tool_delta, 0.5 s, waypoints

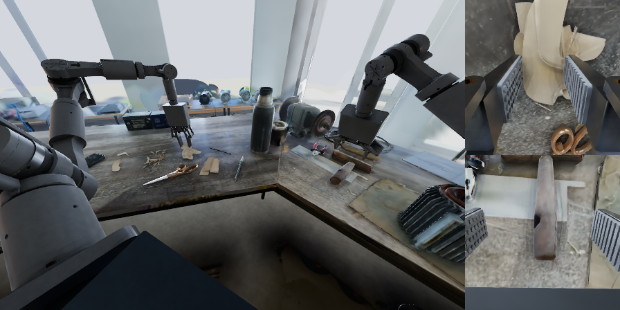R 426 323 475, 38 86 32, 65 0 -76, 81. L -234 408 672, 7 100 -2, 98 -7 -19, 35. Base. Head 29 36. Camera 460, 0 58 82, 100 0 0

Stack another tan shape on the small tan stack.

R500500500 L423331486505502456494 B500500500 E500499
